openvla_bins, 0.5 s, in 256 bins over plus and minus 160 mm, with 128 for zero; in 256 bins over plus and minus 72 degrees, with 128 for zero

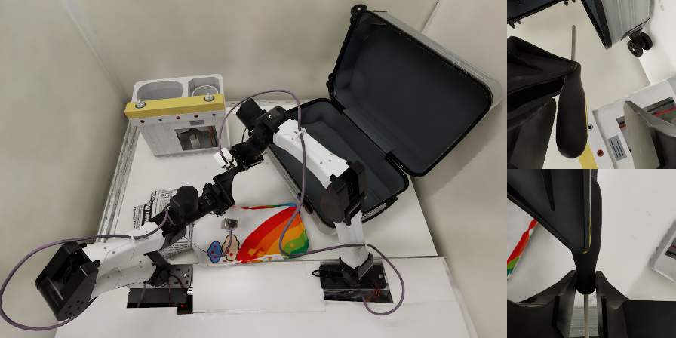R -40 -7 889, -56 56 61, -59 -79 19, 19. L -80 32 886, 75 -40 53, -36 44 83, 64. Camera 949, -2 -53 -85

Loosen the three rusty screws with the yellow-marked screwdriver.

128 129 128 128 128 128 0 136 123 133 128 128 128 189
